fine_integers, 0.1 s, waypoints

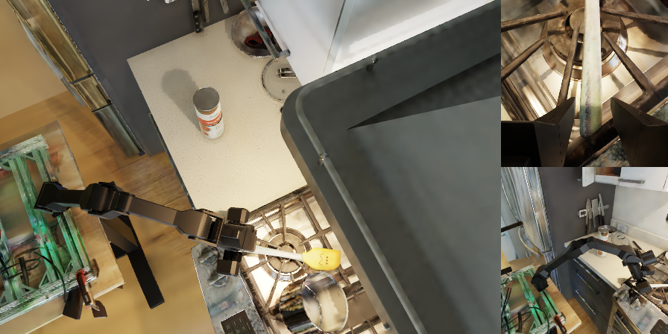R 387 -438 62, 34 -33 -88, -71 -70 -1, 35. Camera 289 -611 1466, 17 24 -95, 82 -57 0
38717,-43782,6195,26586,-11164,6733,3502

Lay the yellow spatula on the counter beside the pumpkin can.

38930,-44175,5595,26599,-11014,6845,3563
